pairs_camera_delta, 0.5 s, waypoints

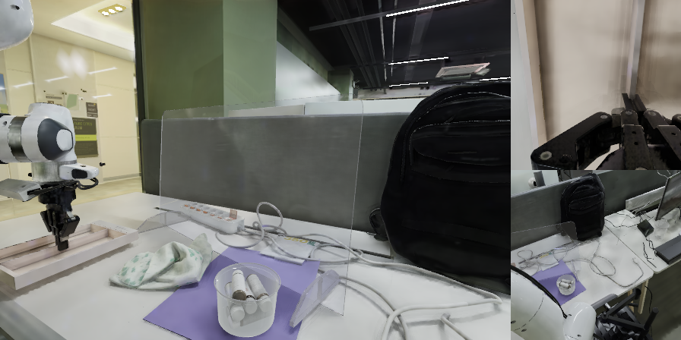R -495 191 638, -2 99 14, -90 -8 43, 5. Camera 327, 1 -99 -14

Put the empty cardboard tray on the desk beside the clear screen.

position x=+2 y=+14 z=+16 rotation rx=+0.4 ry=+1.3 rz=-0.6 grip=-5
